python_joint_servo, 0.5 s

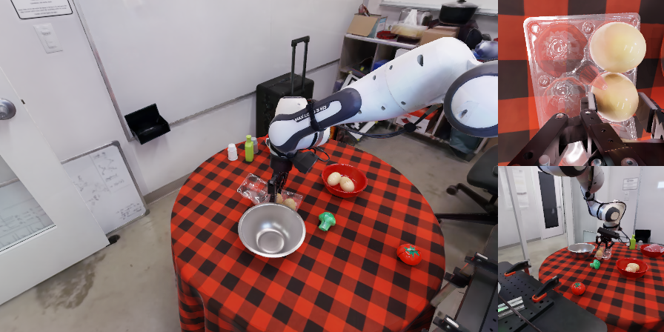R joints -13 69 12 -66 4 126 -27, 718 10 46, -9 29 -95, -28 91 30, 43. Camera 305 489 699, 58 -52 -63, -68 -73 -4
arm.servo_j([-0.220, 1.197, 0.212, -1.149, 0.076, 2.207, -0.471])
arm.gripper.move(0.043)

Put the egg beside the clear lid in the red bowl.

arm.servo_j([-0.242, 1.106, 0.213, -1.119, 0.086, 2.085, -0.478])
arm.gripper.move(0.003)
